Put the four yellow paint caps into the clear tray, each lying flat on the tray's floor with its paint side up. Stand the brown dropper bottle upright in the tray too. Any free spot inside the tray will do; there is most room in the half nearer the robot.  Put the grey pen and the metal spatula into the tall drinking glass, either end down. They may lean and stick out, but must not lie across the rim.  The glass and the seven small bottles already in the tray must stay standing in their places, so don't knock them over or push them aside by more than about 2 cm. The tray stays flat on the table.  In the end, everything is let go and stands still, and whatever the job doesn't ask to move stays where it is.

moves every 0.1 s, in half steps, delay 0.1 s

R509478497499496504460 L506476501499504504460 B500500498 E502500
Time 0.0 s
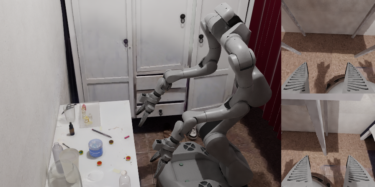C535 R493865694449586492485500599119e614761702 L516869582453588492485501599119e632761589 E500542

R517454493499492508460 L512452502499508510460
R538422488498486512460 L527418506498514516460
R551400485498482516468 L537392510499518520467
R561384485495478519475 L545374511498522524475
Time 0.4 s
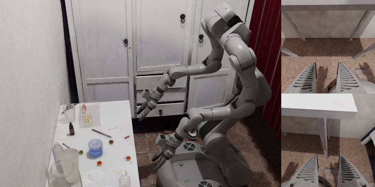C535 R496853692443581487478500598057e623760707 L518856582445584495491501600058e642758586 E500542

R565376482495476521494 L549368507498524524494
R565370484493476521500 L551364510500524524500
R565372484493476519500 L551364514502524525500
R564372481493476519500 L550364518505526523500
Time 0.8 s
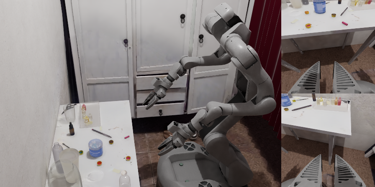C535 R507827688435571474463500593040e643751719 L526829583431572504507501600041e664746579 E500542

R564370477491476519500 L550366518505526523500
R560384479489478517500 L544380517505522521500
R554400480490480515500 L542396518506520517500
R541428486494486511500 L530424513504514513500
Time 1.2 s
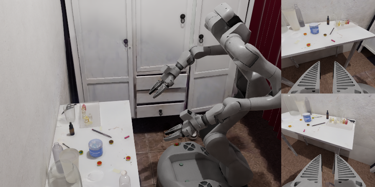C535 R517802685431560459449500586040e658738729 L533803585422560518523500597041e681729575 E500542

R530448488495490507500 L521446511505510509500
R517474493497496504500 L511472508503504505500
R507490497 L503488505
L502496502
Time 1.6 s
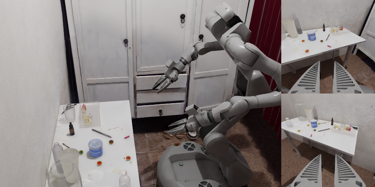C535 R522794683431556454445500583040e664731731 L537794586420556524528500596041e686722576 E500542

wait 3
B504503502
B508505505
B512508507
B516510508
B518511508
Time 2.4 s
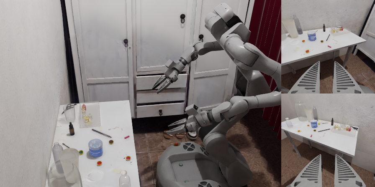C535 R521793682431556454444500583040e663731731 L536794585420555523528499596041e686722576 E500542

B519512508
B519512508
B519512508
B519512509
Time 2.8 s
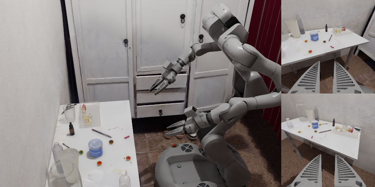C535 R517793677432556453443500582040e658731728 L534793581420555522526499597041e684722574 E500542

B519512509
B519512509
B519512508
B519512508
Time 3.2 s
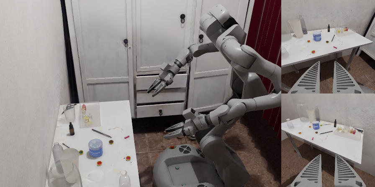C535 R512793672433556451442500581040e653731726 L532793576419555521524499597041e681722572 E500542

B519512508
B519512509
B519512509
B518512509
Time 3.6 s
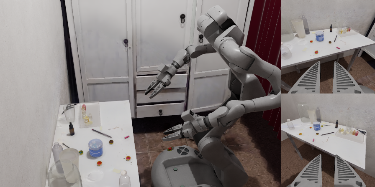C535 R509793667433556450440500580040e648731723 L529793572419555519523499597041e679722570 E500542

B518512508
B518512508
B519512508
B519512509
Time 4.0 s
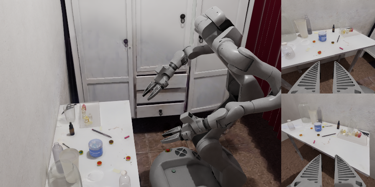C535 R505793662434556449439500579040e644731721 L527793567419555518521499598041e677722568 E500542

B519512509
B519512509
B519512508
B519512508
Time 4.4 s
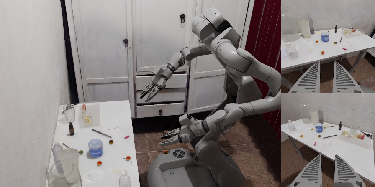C535 R501793657435556448438500578040e639731718 L525793562418555516519499598041e675722566 E500542

B519512508
B519512509
B519512509
B519512509
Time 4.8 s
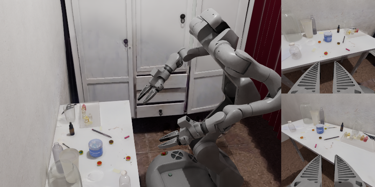C535 R497793652436556447436500577040e634731715 L523793557418555515518499598041e673722563 E500542

B519512508
B519512508
B519512508
B519512509
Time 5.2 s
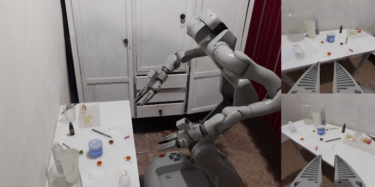C535 R494793647437556446435500576040e629731712 L521793553418555514516499599041e671722561 E500542

B519512509
B519512509
B519512508
B519512508
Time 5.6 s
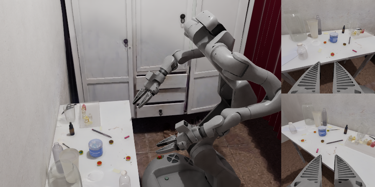C535 R490793641438556445434500575040e625731709 L519793548418555512514499599041e669722559 E500542

B519512508
B519512509
B519512509
B519511509
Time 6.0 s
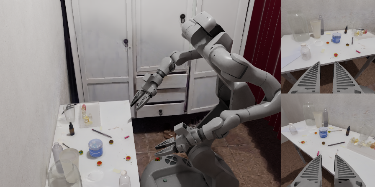C535 R487793637439556444433500574040e621731706 L517793544417555511513499599041e667722557 E500542

B519511508
B519511508
B519512508
B519512509
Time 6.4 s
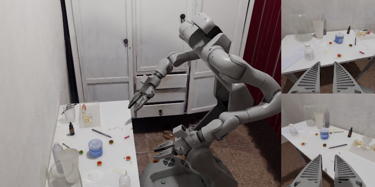C535 R483793631440556443431500573040e616731703 L515793538417555510511499599041e665722554 E500542

B519512509
B519512509
B519512508
B519512508
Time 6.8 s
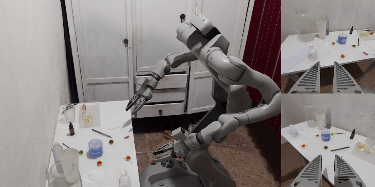C535 R480793625441556442430500571040e611731700 L514793533417555508509499600041e663722552 E500542

B519512509
B519512509
B519512509
B519512508
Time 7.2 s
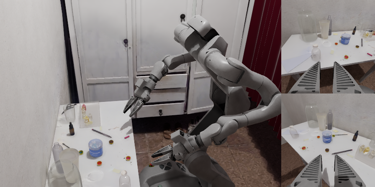C535 R477793620442556441429500570040e607731697 L512793528417555507508499600041e661722550 E500542

B519511508
B519511508
B519511509
B519512509
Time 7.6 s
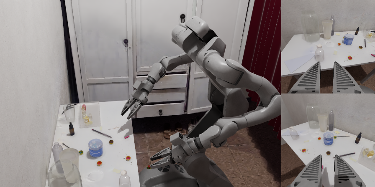C535 R474793614443556440428500569040e602731693 L511793523417555505506499600041e659722547 E500542

B519512509
B519512508
B519512508
B519512508
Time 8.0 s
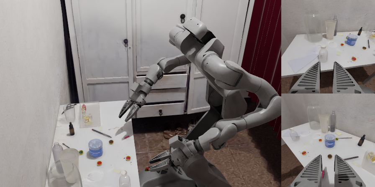C535 R472793609444556439426500568040e599731690 L509793519417555504504499600041e657722545 E500542

B519512509
B519512509
B515509506
B511506504
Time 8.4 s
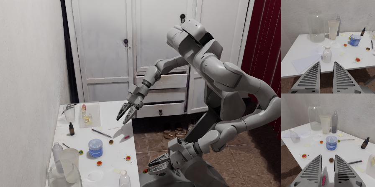C535 R468793603445556438425500566040e594731686 L508793513417555502502499600041e655722542 E500542

B507504502
hold
hold
hold
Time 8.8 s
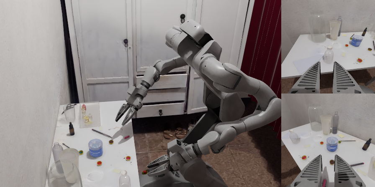C535 R467793601445556438425500566040e592732685 L507793511417555502502499600041e654722541 E500542

hold
R493522501505500493500
R486544503509500489500
R477566503515498487500
R472582503518498484500
R472568503516498488500
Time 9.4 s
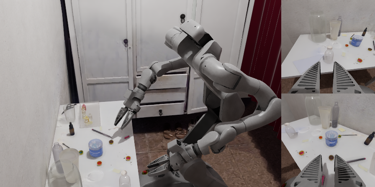C535 R465804602450564442425501566040e585738684 L507793511417555502502499600041e654722541 E500542

R473548506512500492500
R485524504506500496500
R492510503
hold
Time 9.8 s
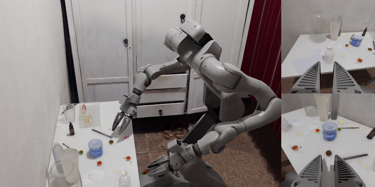C535 R461812602454571446425501566040e575745683 L507793511417555502502499600041e654722541 E500542

hold
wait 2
R490516487
R480530476
R468534473
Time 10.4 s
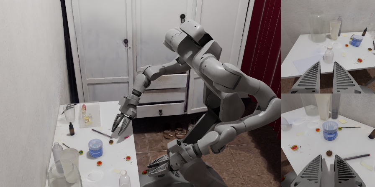C535 R461814600455571446424501565040e573747682 L507793511417555502502499600041e654722541 E500542

R465534471
R469526476
R475520482
R483516488
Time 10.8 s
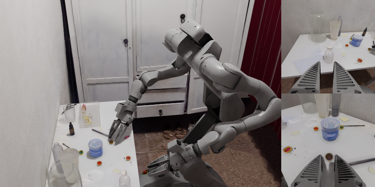C535 R456821595455571446424501565040e568751678 L507793511417555502502499600041e654722541 E500542

R487512490
R492506494500502500478
R495500498500502500478
R497500501500500500490
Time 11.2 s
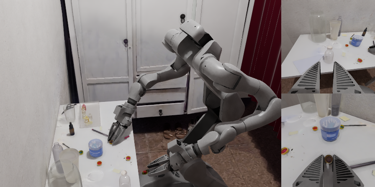C535 R454824594455571447425501566026e566752677 L507793511417555502502499600041e654722541 E500542

R498500499500500500495
R498500499500500500495
R499500502500500500495
R500500500500500500505
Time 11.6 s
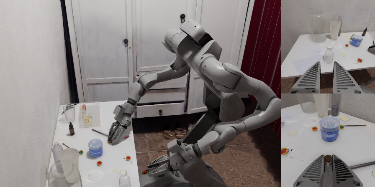C535 R454824594455571447425501566024e566753677 L507793511417555502502499600041e654722541 E500542

R500500500
R498476504
R497452507
R478442545499508502500
R465446581499516502500
R458468610500520500500
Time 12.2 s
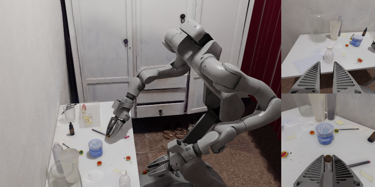C535 R450815600452571449427500569024e566752678 L507793511417555502502499600041e654722541 E500542

R453486621499522497500
R451498627499524497500
R449502626500524500500
R447502625500522500500
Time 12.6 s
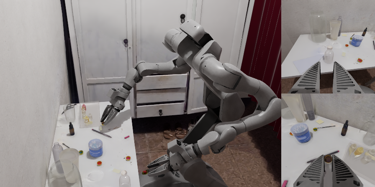C535 R440812626444571457439500579024e567751679 L507793511417555502502499600041e654722541 E500542

R444500626498522499500
R443498626497522501500
R441496625499524502500
R438502621499524502500
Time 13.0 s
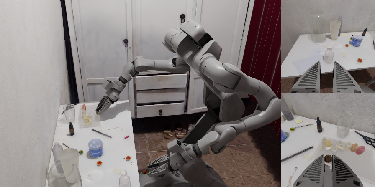C535 R429812652438571467453500588024e563752680 L507793511417555502502499600041e654722541 E500542

R435508618497522501500
R438520591499516502500
R441528564499512502500
R454530530500506500500
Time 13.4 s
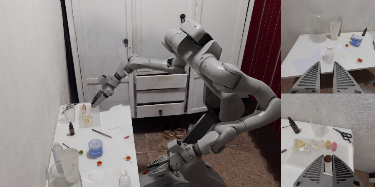C535 R418816673434571475466501594024e555754680 L507793511417555502502499600041e654722541 E500542

R464530508
R475522498
R481516498
R487506499501500503514
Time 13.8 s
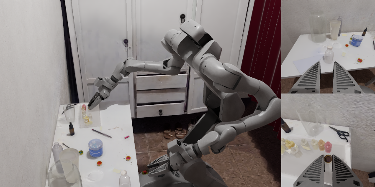C535 R412823676435572477467501595024e549756679 L507793511417555502502499600041e654722541 E500542

R494498499501500503510
R498498499500500500506
R498498499
R498498499
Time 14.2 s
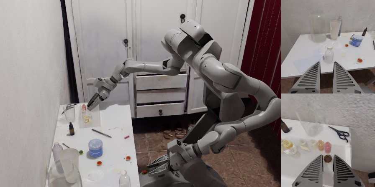C535 R411823676434572477468501595033e548756678 L507793511417555502502499600041e654722541 E500542

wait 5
R502476495
R506452492
R528444460501494503500
R556452426501490503500
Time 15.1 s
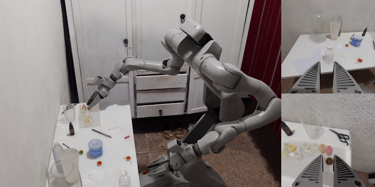C535 R412817673434571476467501594033e550756679 L507793511417555502502499600041e654722541 E500542

R579476399500486500509
R588492388499484497509
R593500388501484498506
R592502390500484500500
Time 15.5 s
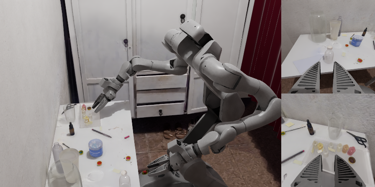C535 R426812652437571469457501590041e561754677 L507793511417555502502499600041e654722541 E500542

R590502389500484500500
R587500392500486500500
R585498391502486501500
R585498391502484501500
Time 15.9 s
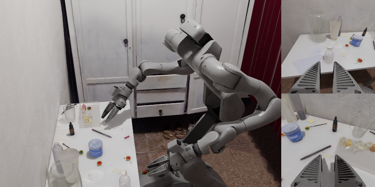C535 R444812629441571462447501585041e575749674 L507793511417555502502499600041e654722541 E500542

R583496390500484500500
R582496392500484500500
R582498392501484503500
R582498392501484503500
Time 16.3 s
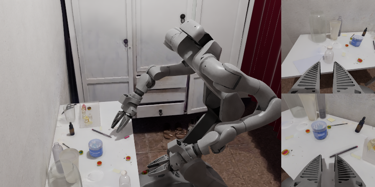C535 R462813605446571455437501578041e583745674 L507793511417555502502499600041e654722541 E500542

R581496391500484500500
R578496392502484501500
R566496404501486503500
R554498417501488503500
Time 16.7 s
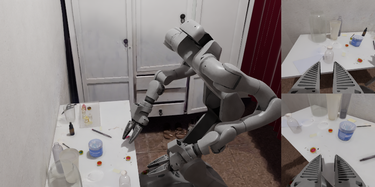C535 R479812582452571449428502570041e586743673 L507793511417555502502499600041e654722541 E500542

R538500443502492501500
R525500458502494501500
R508500482
R500500496
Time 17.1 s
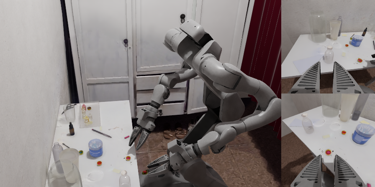C535 R487812570455572447424501565041e585745672 L507793511417555502502499600041e654722541 E500542

R497498503
hold
hold
R497498501
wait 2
R486512487
R476526474497502501500
R471534467
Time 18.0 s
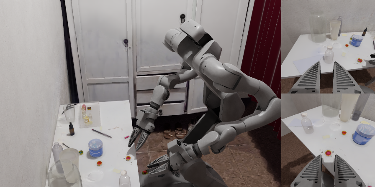C535 R486814569454572447425500566041e584746670 L507793511417555502502499600041e654722541 E500542

R470534465
R473530471
R483524475
R490518483
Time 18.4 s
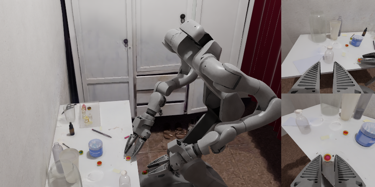C535 R481821564454571447425500566041e580750665 L507793511417555502502499600041e654722541 E500542

R493514486
R495508491500500500477
R498504495500500500477
R502502496500500500489
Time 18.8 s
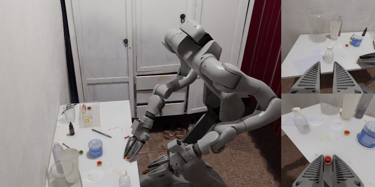C535 R479823562454571447425500566026e578751663 L507793511417555502502499600041e654722541 E500542

R503502499500500500495
R500502500500500500495
R500502500500500500495
R500502500500500500505
R499480502
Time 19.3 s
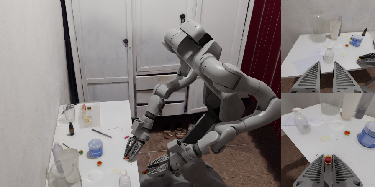C535 R479823561454571447425500566024e578751663 L507793511417555502502499600041e654722541 E500542

R498458505
R478442534
R462442566
R448464599
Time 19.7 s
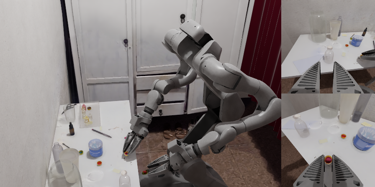C535 R476815566453571447425500566024e577751665 L507793511417555502502499600041e654722541 E500542

R445484609
R443494615
R442496612
R442498612
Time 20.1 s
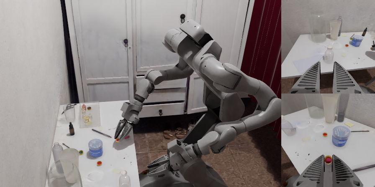C535 R463812589453571447426500567024e573750675 L507793511417555502502499600041e654722541 E500542

R442502612
R442502612
R442502612
R439502613
